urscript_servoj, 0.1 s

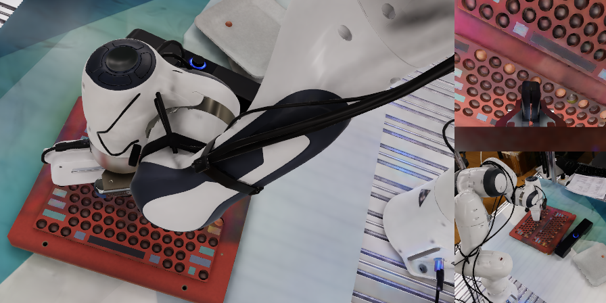R joints 30 24 -13 -128 11 152 113, 525 154 43, 2 1 -100, -86 -51 -2, 0. Camera 385 415 733, 1 -50 -87, -93 -31 18
servoj([0.5187, 0.4252, -0.2188, -2.2401, 0.1872, 2.6595, 1.9691])
rq_move(255)

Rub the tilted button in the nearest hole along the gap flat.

servoj([0.5514, 0.3024, -0.2463, -2.3524, 0.1387, 2.6374, 1.9817])
